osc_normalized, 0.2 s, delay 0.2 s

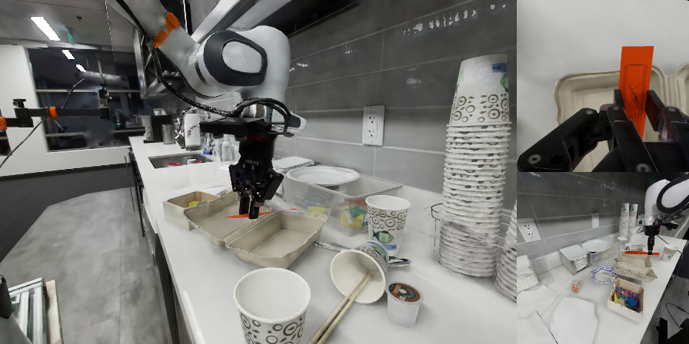R 431 -126 122, -22 0 -98, -6 100 1, 27. Camera 133 -511 316, 63 74 -23, 76 -65 -4

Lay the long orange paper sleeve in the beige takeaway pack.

[0.000, -0.003, -0.001, 0.000, 0.000, 0.000, 1.00]
